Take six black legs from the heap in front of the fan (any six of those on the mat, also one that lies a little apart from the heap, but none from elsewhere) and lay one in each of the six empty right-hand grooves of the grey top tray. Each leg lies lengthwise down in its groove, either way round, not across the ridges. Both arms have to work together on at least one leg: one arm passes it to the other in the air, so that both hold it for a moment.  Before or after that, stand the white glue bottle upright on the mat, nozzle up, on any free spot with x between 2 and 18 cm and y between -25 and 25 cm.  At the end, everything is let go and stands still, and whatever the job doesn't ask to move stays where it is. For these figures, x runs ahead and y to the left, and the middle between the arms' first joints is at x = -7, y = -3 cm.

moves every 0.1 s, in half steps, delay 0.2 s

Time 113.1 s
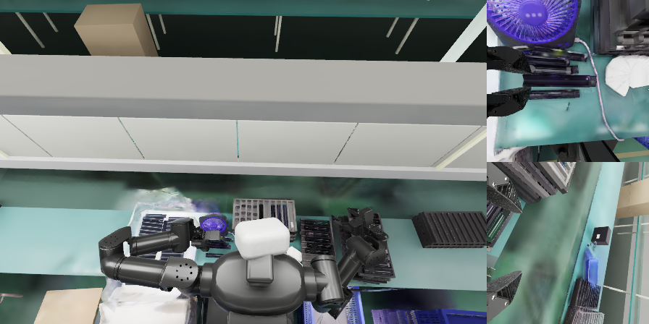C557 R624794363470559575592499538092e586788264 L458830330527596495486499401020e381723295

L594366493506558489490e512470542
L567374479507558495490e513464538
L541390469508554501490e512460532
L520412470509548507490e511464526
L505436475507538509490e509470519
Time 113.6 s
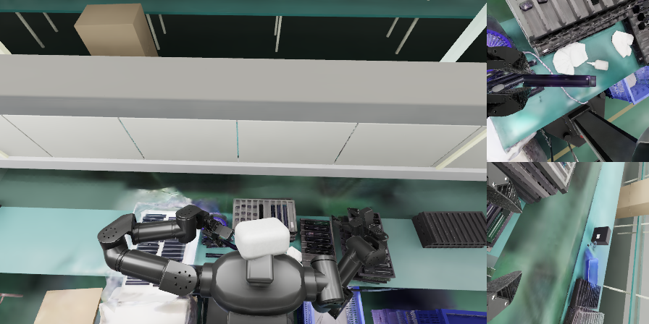C557 R624794363470559575592499538092e586788264 L477799325528594483442502419020e384716303

L502462486505524505490e507480511
L501486496504510503490e501492504
hold
L501502496
hold
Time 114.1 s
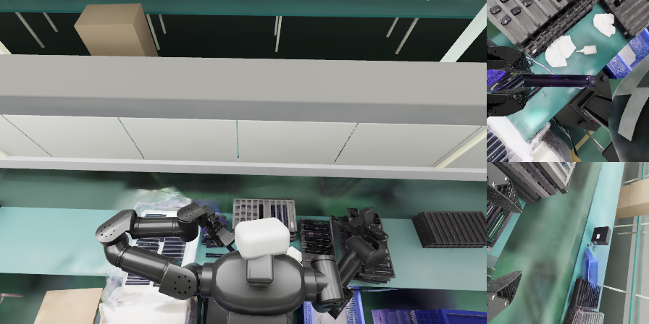C557 R624794363470559575592499538092e586788264 L478790322521596482428503430020e385711307

hold
L500502502e502500502
L504502515500504500490e506498513
L508504533500508500490e514494528
L513504550502510502490e523490541
L519506565503514505490e533490555
L528508576506518503490e544490564
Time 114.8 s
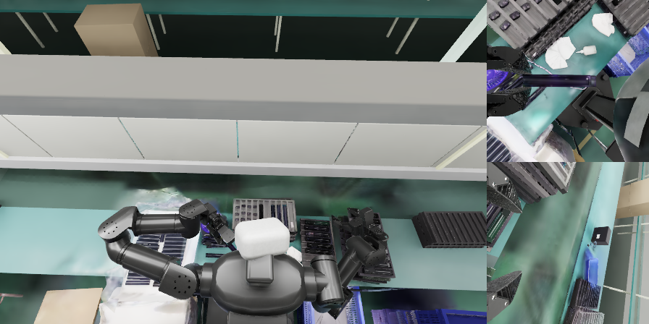C557 R624794363470559575592499538092e586788264 L479791327519596481425502434020e389710312

L537508586506520503490e551490570
L544508589506522503490e563490573
L556508592506526503490e572494576
L562508591506528503490e581498574
L573508589506528501490e589502571
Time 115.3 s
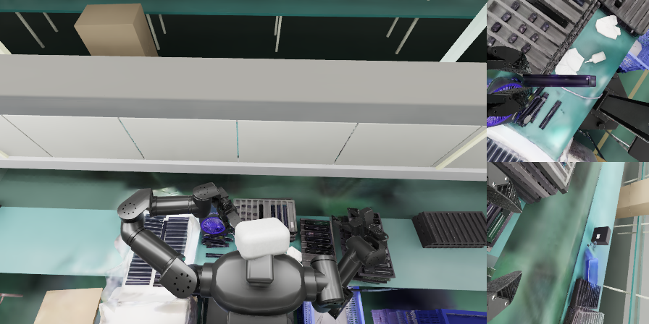C557 R624794363470559575592499538092e586788264 L489793347513598483413503451020e402708328

L578508581508528501490e594504563
L583508572508530501490e599508558
L586506562506530501490e602512550
L588504552506528501490e602514540
L587504542506526499490e599516532
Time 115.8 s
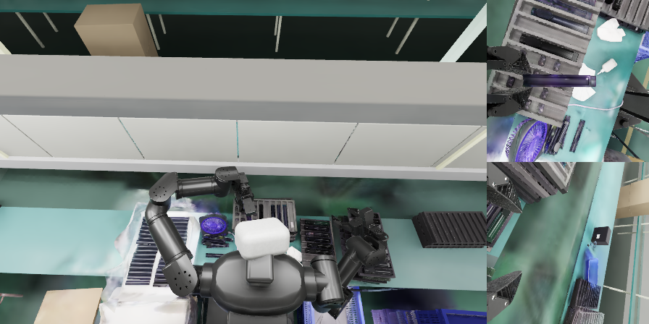C557 R624794363470559575592499538092e586788264 L508795366507599486403504477020e425709343

L583504531504524499490e592516523
L574504522504522501490e585516516
L565502515502518500490e573514510
L553502509502514498490e558512506
L537502507502510498490e542508502
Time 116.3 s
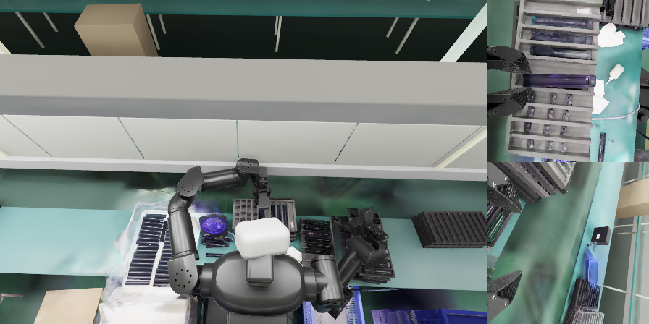C557 R624794363470559575592499538092e586788264 L527795373504599488400504499020e445712350

L524500503500506500490e526506502
L512500502e512504500
hold
hold
hold
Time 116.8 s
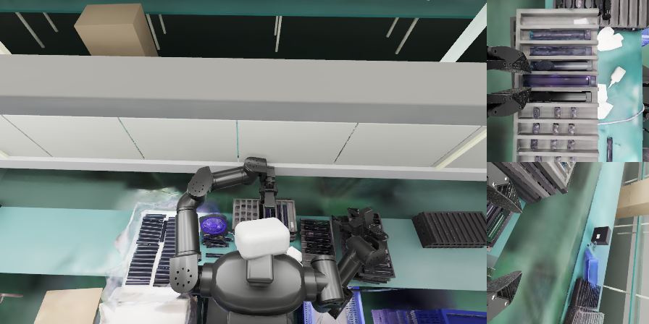C557 R624794363470559575592499538092e586788264 L532796374504599489400504503021e453714350

hold
L500504500
L500508500
L500510500
L500512500
L500512500
L498514500
L496514499e496520499
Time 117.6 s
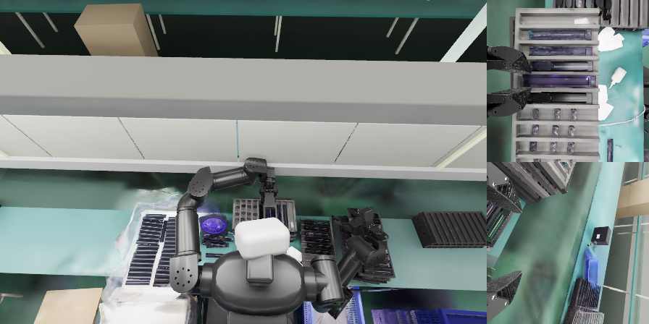C557 R624794363470559575592499538092e586788264 L533797374505599489400505503021e453715350

L496516499e496522499
L500512498
L498510502
L498510502
L497506504
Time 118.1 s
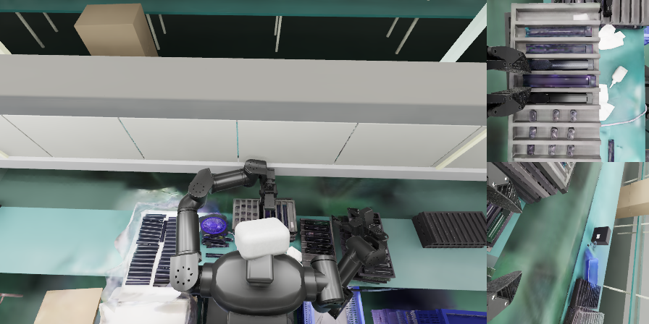C557 R624794363470559575592499538092e586788264 L533800373504599489400504504021e453718350

L497504504
L498504502
hold
hold
L498502500500500500514
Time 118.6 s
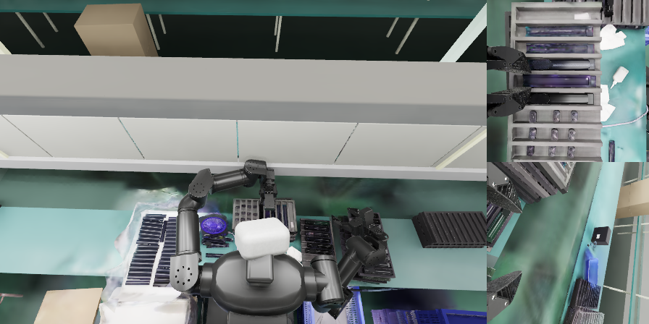C557 R624794363470559575592499538092e586788264 L533801374504599489400505503021e453719350

L498502500500500500513
L498502500500500500511
hold
hold
hold
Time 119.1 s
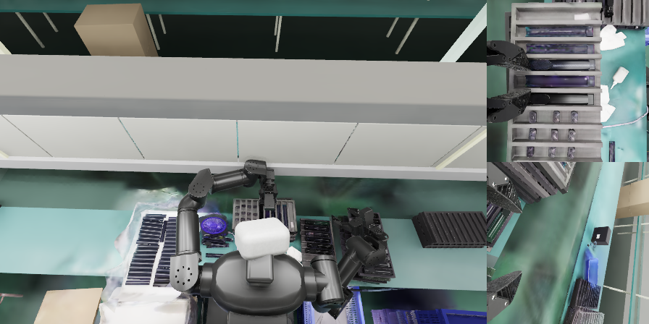C557 R624794363470559575592499538092e586788264 L533801374505599489400505503032e453718350

hold
L496488497
L495478495
L494468497
L498466500
L504474503
L506484503
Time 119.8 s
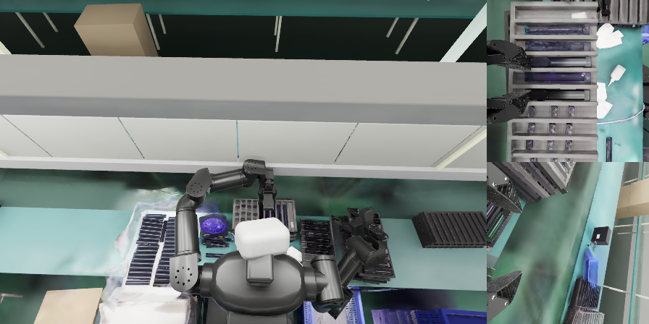C557 R624794363470559575592499538092e586788264 L531798372504599488400504503032e451717350

L504490501
L504490501
L506490503
L506492503
L504494503
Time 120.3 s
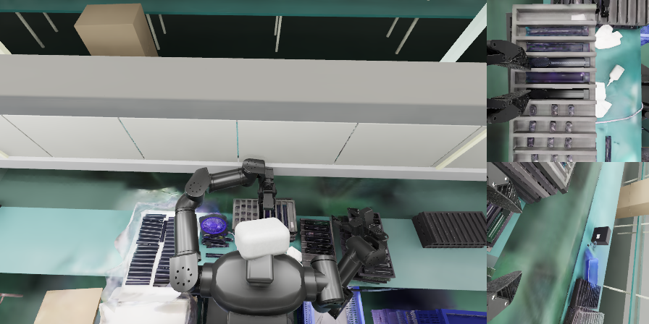C557 R624794363470559575592499538092e586788264 L531796372504599488400504503032e451716350

L502496500
hold
hold
hold
hold
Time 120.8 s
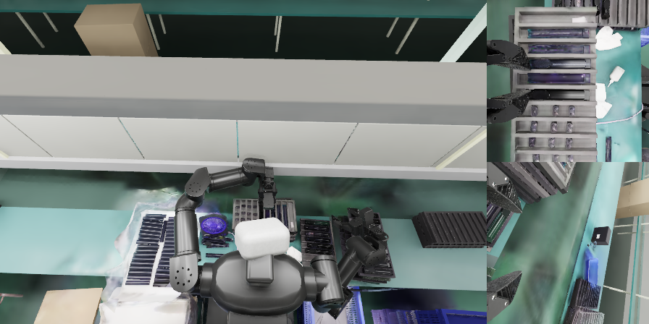C557 R624794363470559575592499538092e586788264 L531796373504599489400505503032e449717350

L501500496498498498500e496502499
L500500488495494493500e480510499
L495500479488486486500e458520496
L488500468480478481500e437532491
L481494463477472479500e417540485
L473488460475466474500e401544474
L463480461474462472500e386546460
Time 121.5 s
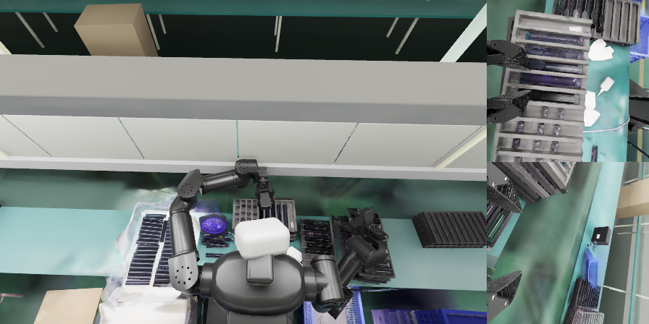C557 R624794363470559575592499538092e586788264 L530794367518596479402516488032e438721347

L449476461473458474500e378546445
L437474461475454476500e374542428
L423476459476452481500e373532412
L409478457480452487500e379520399
L400484452482452496500e388506388
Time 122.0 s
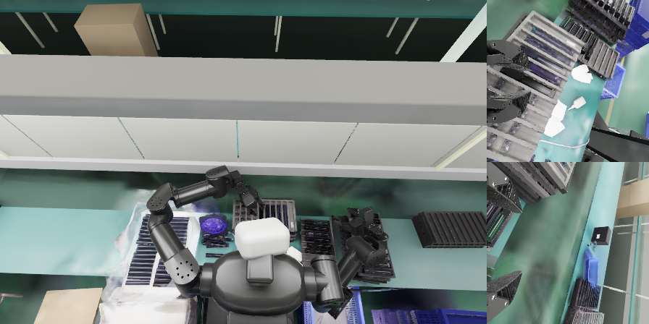C557 R624794363470559575592499538092e586788264 L517788358548583472420528447032e410730333

L396490446486454502500e399490379
L396498435487458508500e412474377
L397506427490462515500e428460379
L400512422491466519500e443450385
L406514419493470523500e458442395
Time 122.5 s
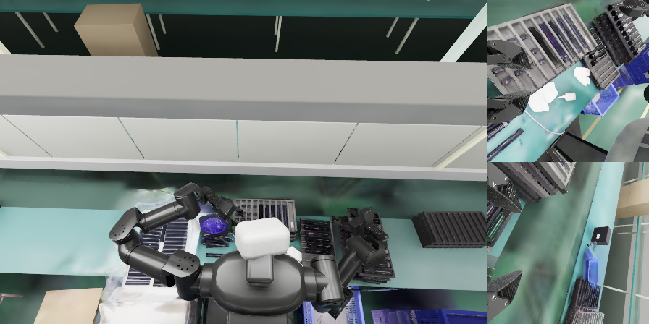C557 R624794363470559575592499538092e586788264 L491786344555582482447517417032e387727306

L414516422493476525500e472440411
L427516426495482525500e484444427
L440518433493486521500e492452442
L456512450496490516500e495458459
L470508472498494512500e499472476
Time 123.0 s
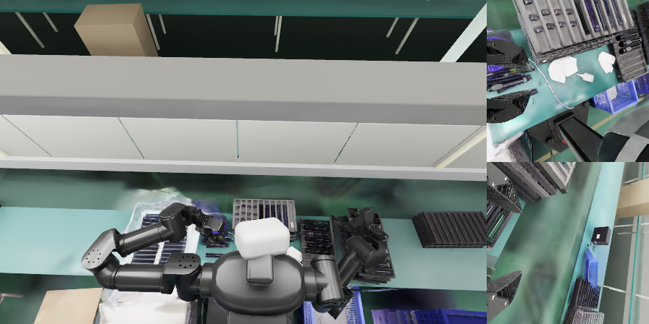C557 R624794363470559575592499538092e586788264 L472790325541590487463503407032e379715286

L488504486e499488490
L497500495
hold
hold
hold
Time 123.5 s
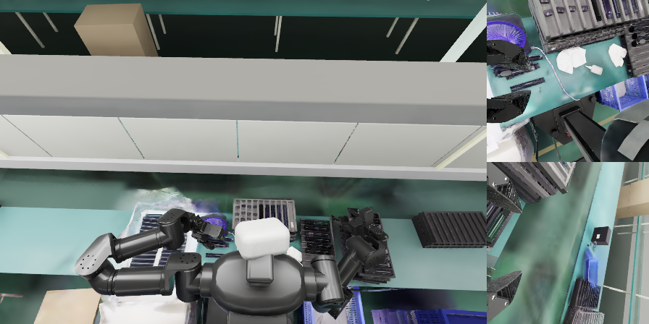C557 R624794363470559575592499538092e586788264 L468790322536592487465501406032e379711282

hold
L501512508501498496500e500502500
L504542529499490492500e499510506
L496590546496478487500e500524516
L482636542494472487500e500536516
L456680512491468491500e501542510
L438702469488470496500e501544506
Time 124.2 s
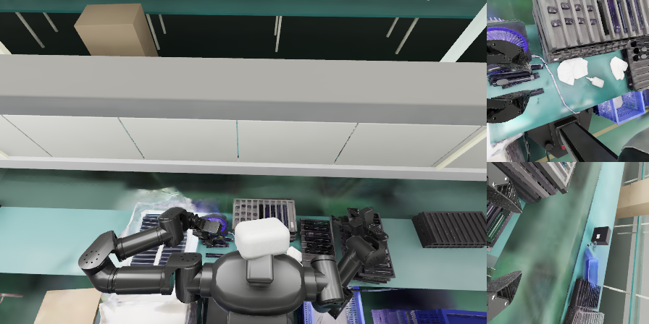C557 R624794363470559575592499538092e586788264 L468805332545589495477506403032e379714283

L423696427488476502500e502540500
L430660410487484506500e502534498
L450604423489490505500e502522498
L481546459494496501500e500510500
L494514483
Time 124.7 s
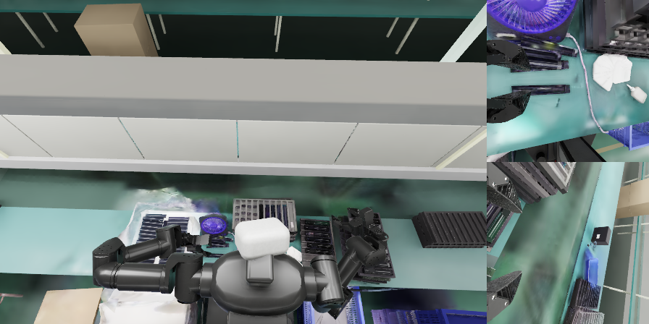C557 R624794363470559575592499538092e586788264 L453844322546589499495501400032e379722284

L501504496
hold
hold
R493496507500498500500e504500503
R472484526504488499500e510498514
R442466553509476495500e523496527
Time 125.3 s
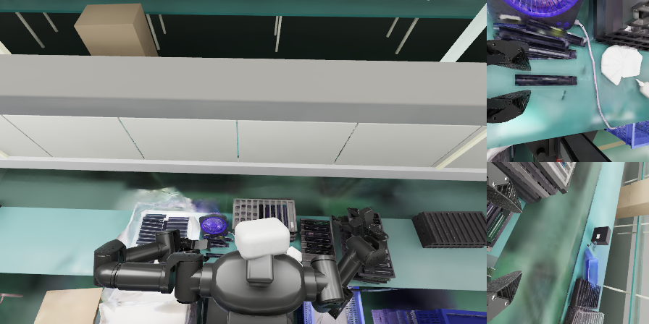C557 R623794363469559574592500538092e588788265 L452846320546589498496500400032e379723283

R412452571511466495500e533492539
R384442579511456491500e544486550
R364440576510448489500e550480559
R348444564508442487500e554474566
R339454543504440482500e556468566
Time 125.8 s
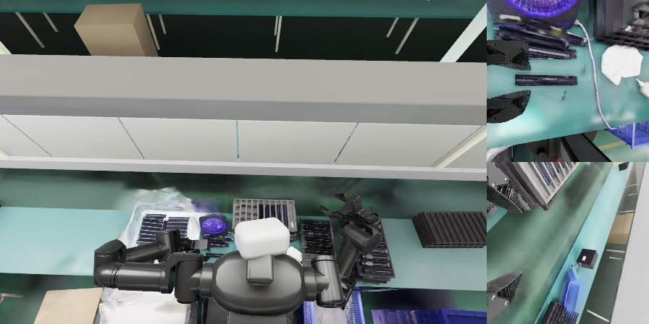C557 R600783380450556566575491565092e595785274 L452846320545589498495500400032e379723283

R340470521501440480500e556462564
R351490498497440479500e556456560
R370512478493442477500e555450554
R394530461489448474500e552448547
R420544449485454474500e549446541
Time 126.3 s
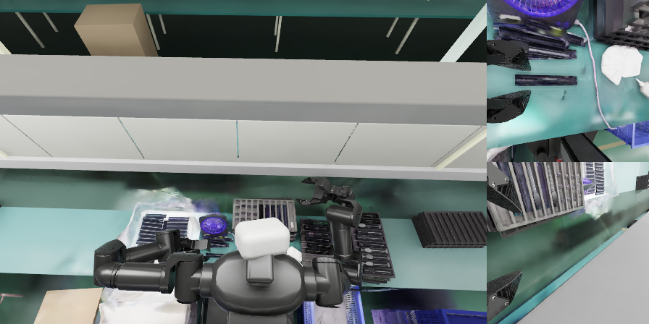C557 R563777383433566534530483594092e609775288 L452846320545589498495500400032e379723283

R445552444483462476500e544448534
R469556443481468475500e539450527
R487554446483474477500e534456521
R500546454484480482500e528462514
R505534464488488486500e521472509
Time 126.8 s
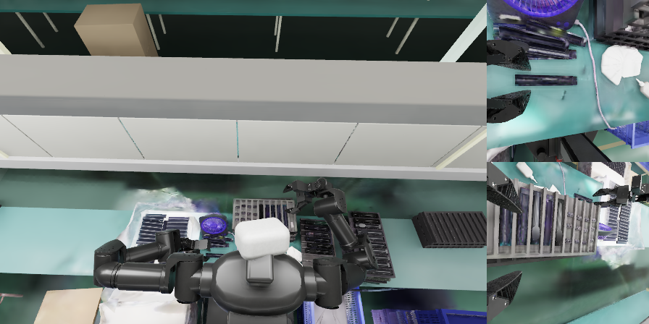C557 R550789370442582502496494600092e619764296 L452846320545589498495500400032e379723283

R505520478493494493500e512484504
R501508490e504494501
hold
hold
hold
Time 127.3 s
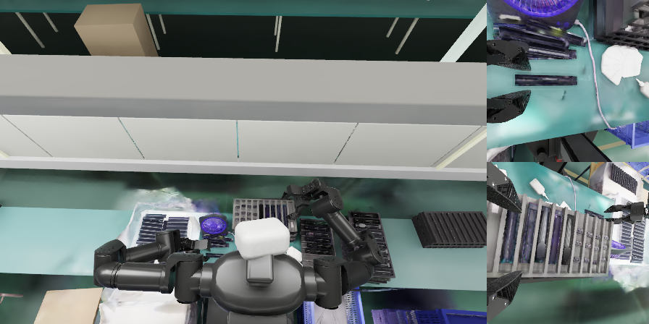C557 R551794365447585494490500600092e623759297 L452846320545589498495500400032e379723284

hold
L502504500
L502510500
L502512498
L500512498
L500510498
L501512496
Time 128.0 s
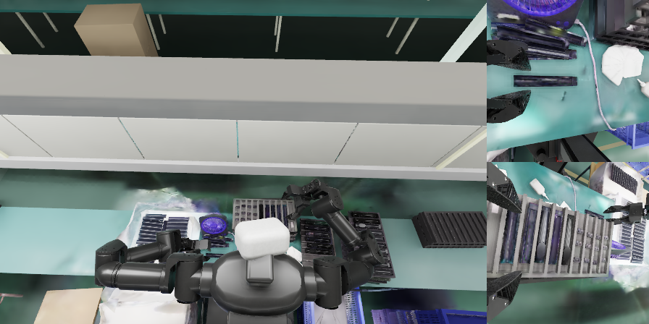C557 R551794365447585494490501599092e623759297 L453848321546589498495500400032e379725284

L503512494
L503512494
L501512492
L501514492
L501514492
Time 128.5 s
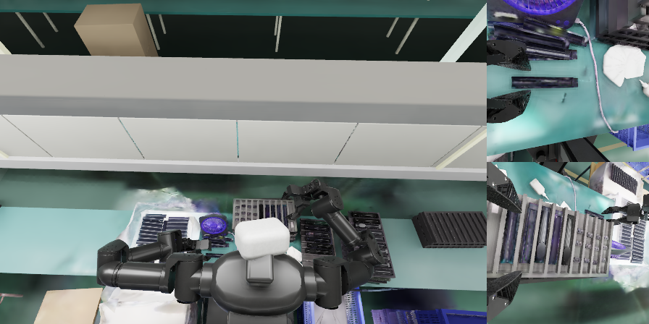C557 R551794365447585494490501599092e623759297 L453850321546589498495500400032e380727285

L501512494
L499512494
L499508492
L499504492
L499502492
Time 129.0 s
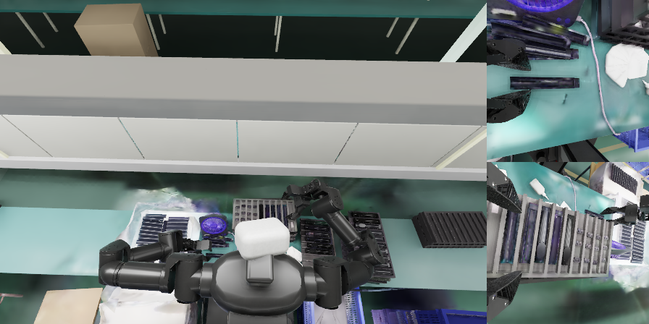C557 R551794365447585494490501599092e623759297 L454852321546589498495500400032e380729285

L501502494
L501502494
L501502496
hold
hold
hold
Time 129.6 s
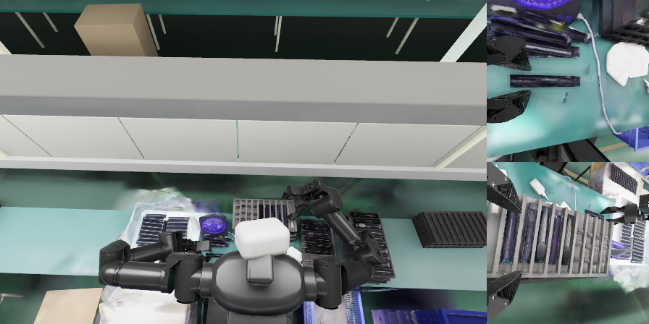C557 R551794365447585494490501599092e623759297 L454852320546589498495500400032e380729285

hold
L500500500500500500476
L500500500500500500476
L500500500500500500482
L500500500500500500489
L500500500500500500489
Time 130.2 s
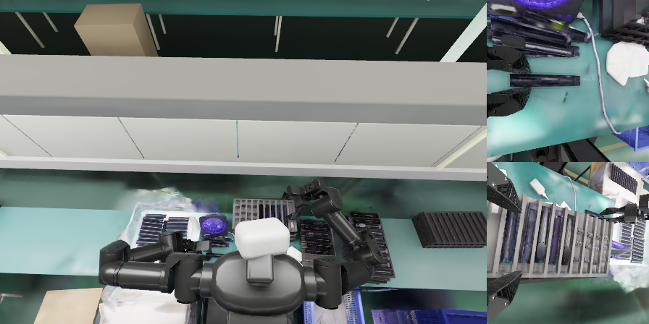C557 R551794365447585494490501599092e623759297 L454852320545589498495500400020e380728285

L500500500500500500489
L500488500
L500476500
L498468502
L495468505
L497478510
L497478510
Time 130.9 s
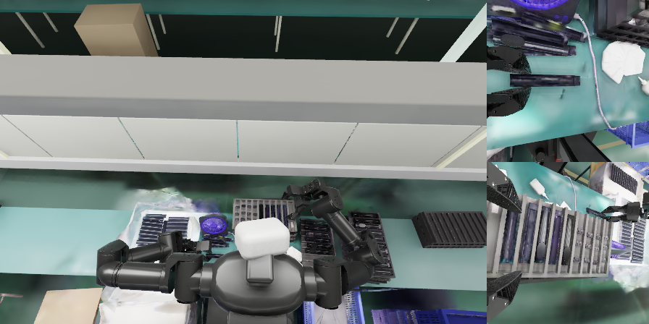C557 R551794365447585494490501599092e623759297 L454848319546589497495499400020e379725284

L497472508
L497466510
L497474510
L497486508
L497494508
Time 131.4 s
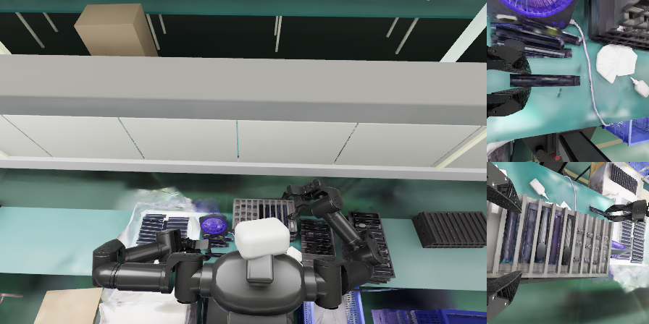C557 R551794365447585494490501599092e623759297 L454842319546589497495499400020e379721283

L497496508
L497496508
L497496508
L497496508
L499498504
hold
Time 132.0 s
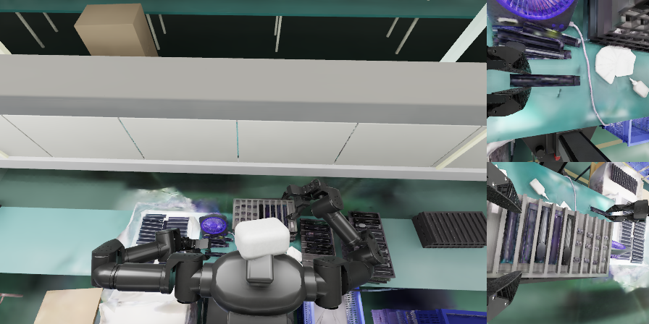C557 R551794365447585494490501599092e623759297 L454841320546589497495499400020e379720283

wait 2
L501488510e500496500
L503456535502498502490e498484498
L507412566504496503490e497468490
L514372577506496501490e499456480
L515346567508498501490e498452467
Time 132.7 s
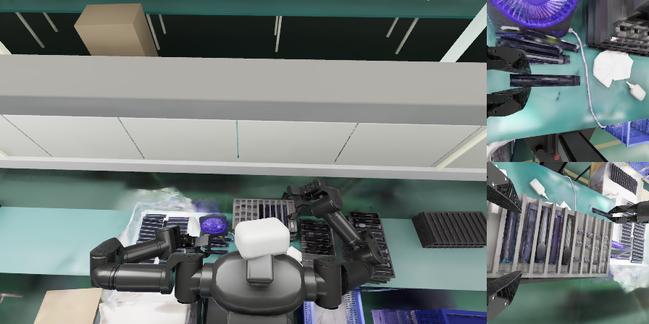C557 R551794365447585494490501599092e623759297 L454833325544590497497498400021e378717281

L519340541506500501490e500454456
L518350513e501464450
L515374492504500501490e503474448
L511408481502500502490e504486456
L506444487e502494474
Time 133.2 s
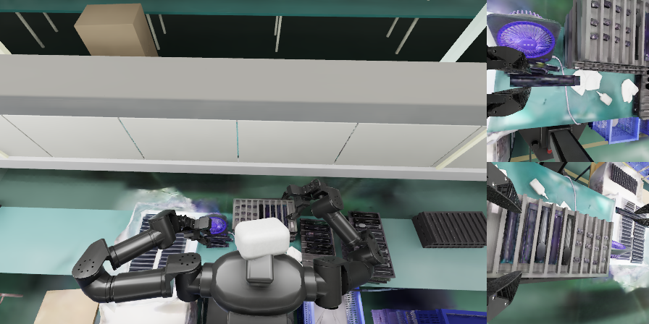C557 R551794365447585494490501599092e623759297 L458797330544590498499498400021e378708273

L503476496e502498488
L500494502
hold
hold
hold
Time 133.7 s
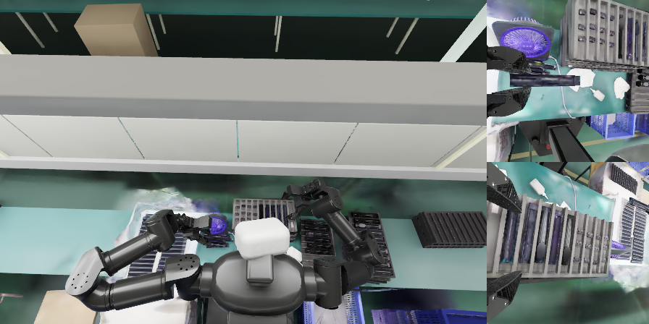C557 R551794365447585494490501599092e623759297 L459790329543590499499500400021e379707269

L503500505e499504506
L511502520501498496490e497512520
L525500542503492492490e497522538
L536502561504488488490e496532556
L547502573504486488490e500540575
L556504580502484488490e506544592
L569502584500486488490e516546607
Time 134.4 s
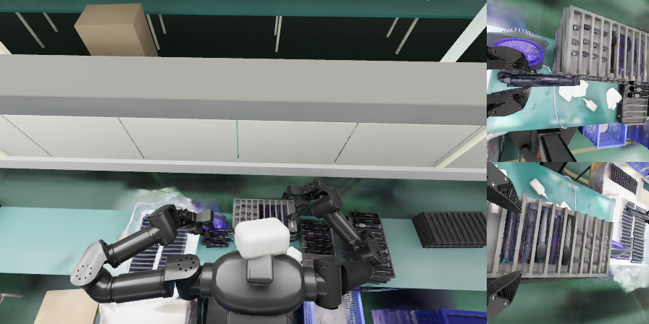C557 R551794365447585494490501599092e623759297 L465790340549587505507502400021e379712280

L577504585497486490490e528544619
L586504578495488491490e542540625
L595500571497492495490e555532627
L597500560496494501490e569522629
L600504540493498507490e584514624
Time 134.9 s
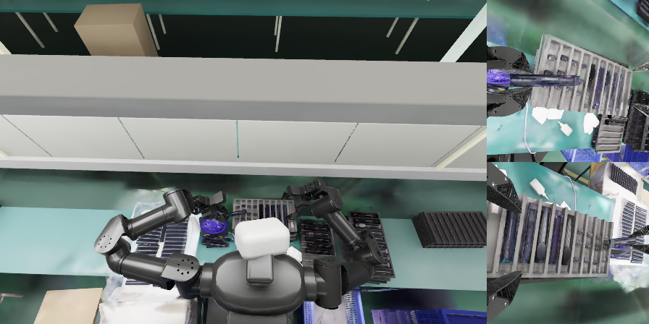C557 R551794365447585494490501599092e623759297 L484790361555583510520499402021e387722307

L597502525494502511490e593506616
L595500511496506514490e599498602
L585500499496508516490e601490588
L576498490498510518490e601484574
L565496485500510518490e595482559
